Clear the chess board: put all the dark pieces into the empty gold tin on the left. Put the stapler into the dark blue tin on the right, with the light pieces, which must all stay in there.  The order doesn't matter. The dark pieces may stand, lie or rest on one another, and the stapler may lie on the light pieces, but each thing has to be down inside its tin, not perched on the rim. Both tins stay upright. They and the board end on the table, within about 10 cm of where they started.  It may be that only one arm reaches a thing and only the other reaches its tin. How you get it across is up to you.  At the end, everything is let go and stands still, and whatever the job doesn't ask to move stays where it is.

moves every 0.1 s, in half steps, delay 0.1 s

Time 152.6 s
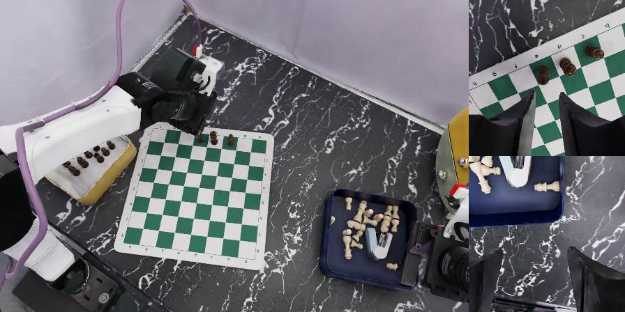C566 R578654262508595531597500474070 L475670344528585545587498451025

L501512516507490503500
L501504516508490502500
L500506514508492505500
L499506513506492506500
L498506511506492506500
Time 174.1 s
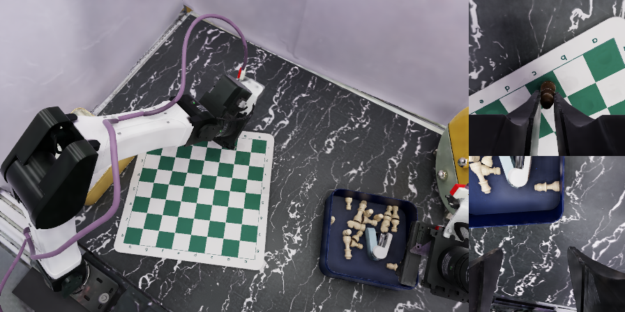C566 R578654262508595531597500474070 L495683344532583546581501442014

L468476480491506508490
L427436476492506505490
L394394476492506503490
L353358486501502494490
L325352484505500492490
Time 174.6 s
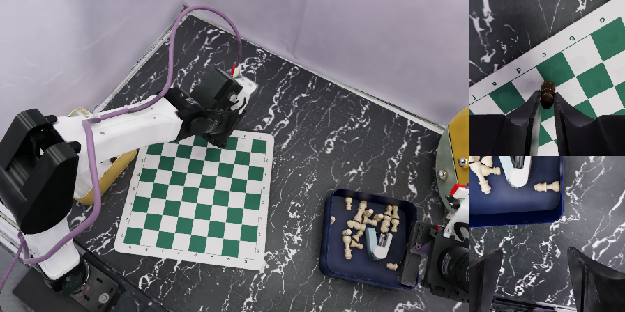C566 R578654262508595531597500474070 L485671343532584544580500440014

L309412459
L306470435492504505490
L311516415485508507490
L320528406485510507490
L329520415497508502490
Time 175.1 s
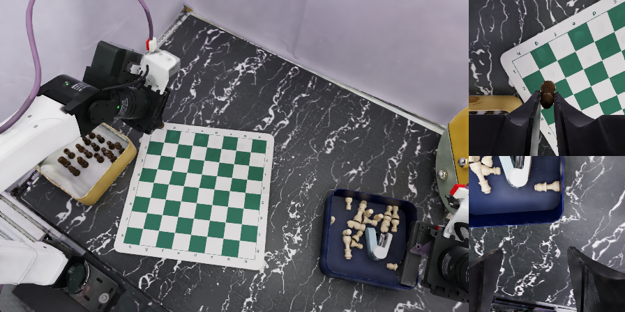C566 R578654262508595531597500474070 L451658340532582548583500445014

L337514424506508498490
L350544437506502498490
L365578446503496498490
L414608456494500499490
L456614464493504497490
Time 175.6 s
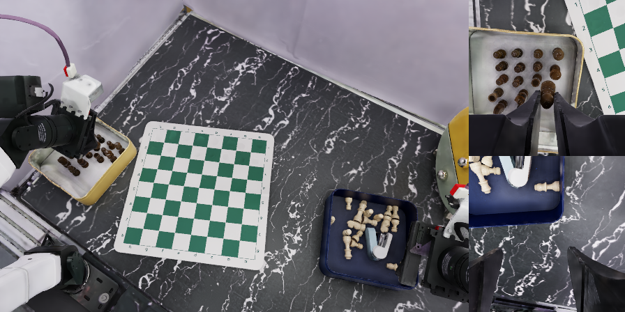C566 R578654262508595531597500474070 L417665329526581553588502453014

L493592478497510495490
L508580483497510492490
L506554487497504495490
L503536491
L505520492501502497514
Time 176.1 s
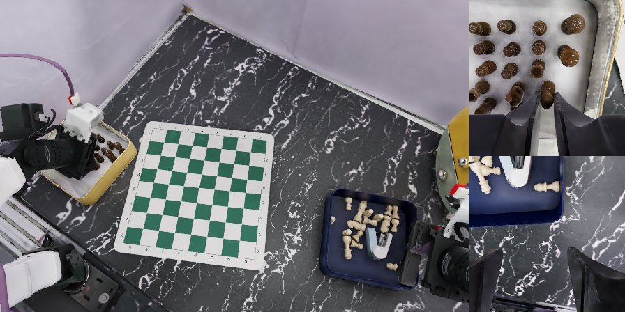C566 R578654262508595531597500474070 L413680325527583548587500451014

L504518488498502497512
L506518484495500496511
L505518482495500496500
L507518481494500494500
L506518480494500494500
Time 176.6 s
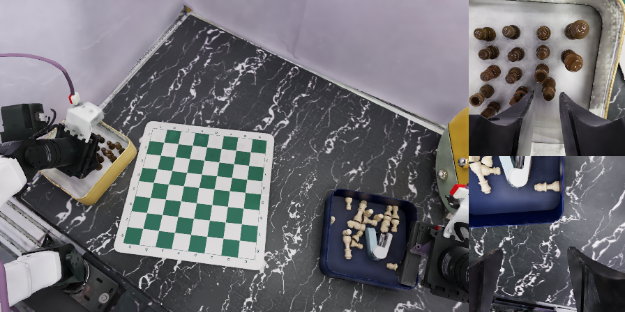C566 R578654262508595531597500474070 L413680326526582550587502451026

L505516482494500494500
L504508488
L504502495
L504500495
L502500496
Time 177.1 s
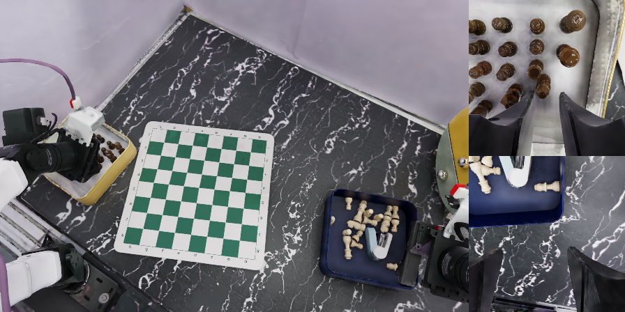C566 R578654262508595531597500474070 L413682324528583548587499451026

hold
hold
hold
L502492492496500500500
L502482484493500500500
L502454484493500500500
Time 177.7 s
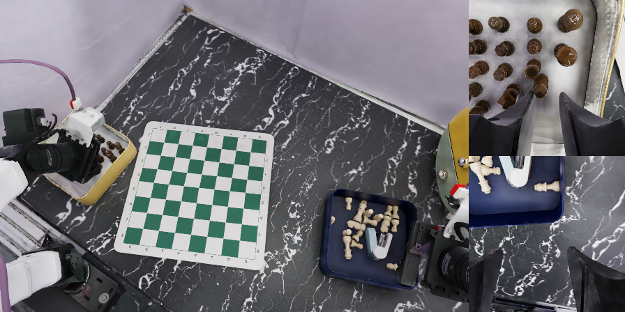C566 R578654262508595531597500474070 L414682323529583547587498451026

L500426493
L498398504
L499392503
L499396498501500502500
L501398497501500502500
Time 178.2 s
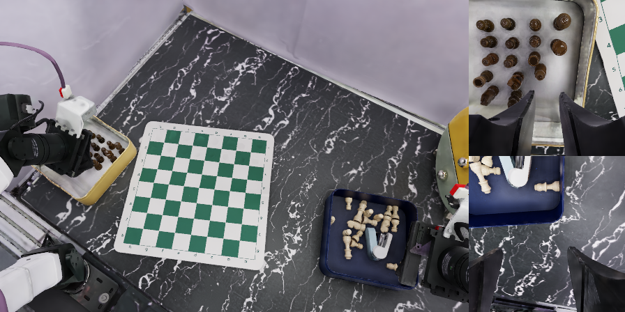C566 R578654262508595531597500474070 L413667323529583547587498451026

L501408502504500502500
L500418504
L502450499
L503476493
L502492492
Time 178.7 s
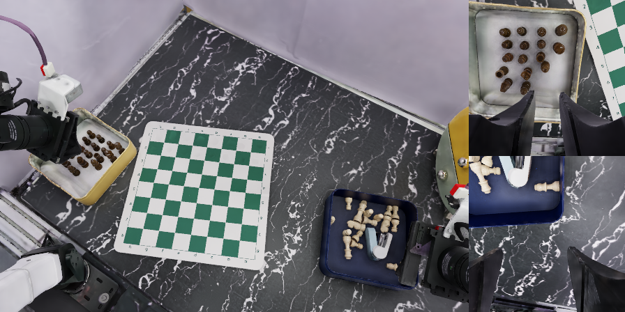C566 R578654262508595531597500474070 L413656324528583549587499451026

L501492494
L502490499
L502490499
L502490499
L500490500
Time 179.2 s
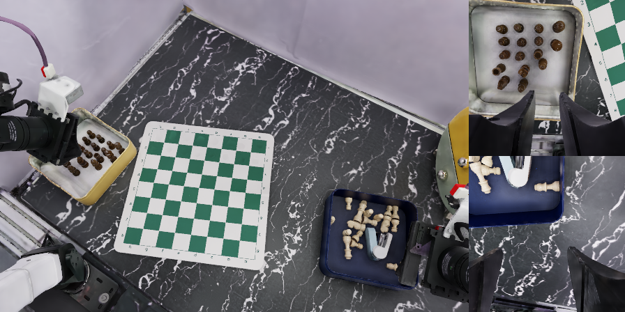C566 R578654262508595531597500474070 L413656323529583548587498451026

L499492503
L498494504
L498494504
L498494504
L498496504
L498498504
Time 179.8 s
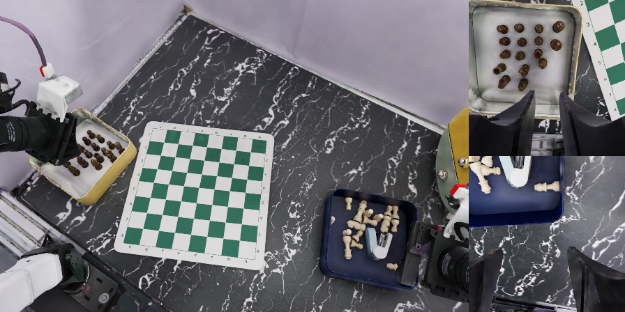C566 R578654262508595531597500474070 L413655323528583548587499451026

hold
hold
hold
hold
hold
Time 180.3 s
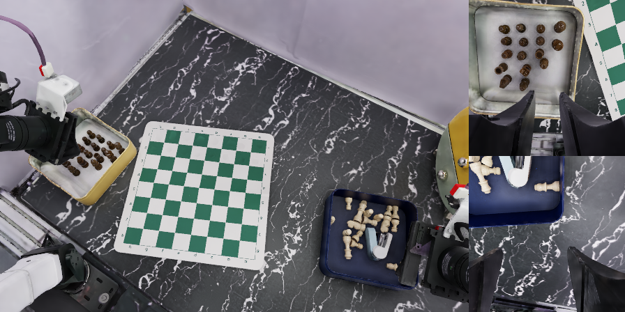C566 R578654262508595531597500474070 L413655324528583549587499451026

hold
hold
hold
hold
hold
